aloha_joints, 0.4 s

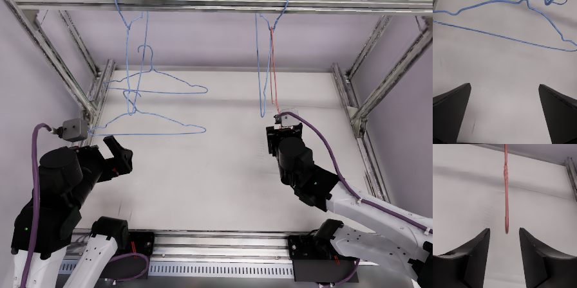R joints 46 58 32 8 45 -1, 296 -173 207, 98 0 -22, 5 -98 21, 40. L joints -9 24 49 -50 -7 -20, 182 289 261, 90 -2 -43, 11 -96 26, 88. Camera -115 14 853, 49 1 -87, 2 -100 0
[-0.152, 0.411, 0.855, -0.877, -0.117, -0.350, 1.00, 0.810, 1.007, 0.558, 0.144, 0.782, -0.010, 0.45]

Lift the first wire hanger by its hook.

[-0.152, 0.411, 0.855, -0.877, -0.117, -0.350, 1.00, 0.737, 1.079, 0.569, 0.213, 0.698, -0.030, 0.44]
